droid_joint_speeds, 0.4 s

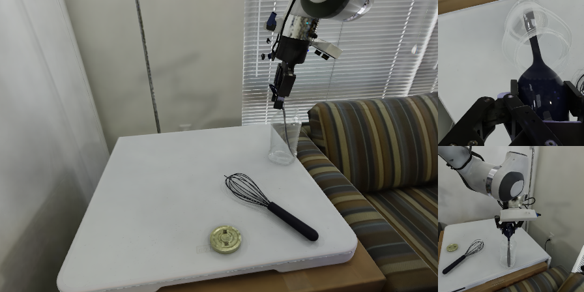R joints -41 48 38 -90 -23 134 -43, 718 -99 186, 13 14 -98, -69 73 2, 54. Camera 323 462 433, 66 -57 -50, -67 -75 -3

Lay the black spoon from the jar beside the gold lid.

[-0.04, -0.21, 0.10, 0.06, 0.12, -0.25, -0.02, 0.85]
